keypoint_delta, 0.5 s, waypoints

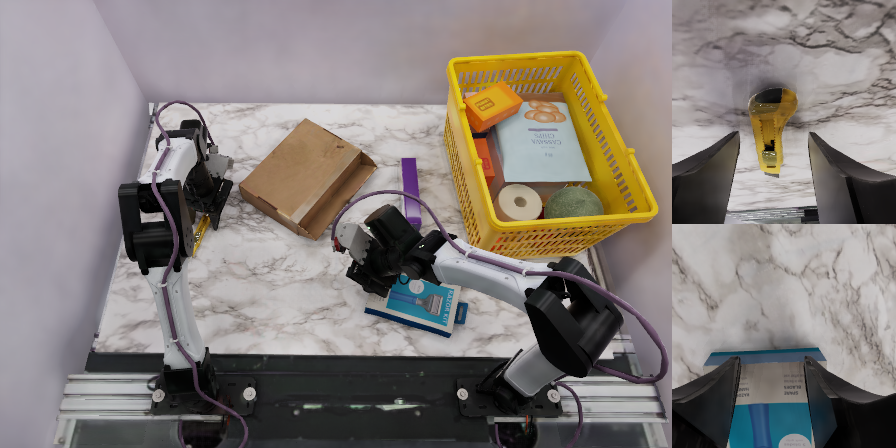R 71 923 371, -51 84 20, 32 -3 95, 49. L -316 965 531, 0 100 -2, 97 -1 -25, 55. Camera 983, 0 88 48, 100 0 0

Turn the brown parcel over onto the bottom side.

R497481528458464499491501492 L506454498504499501495499503
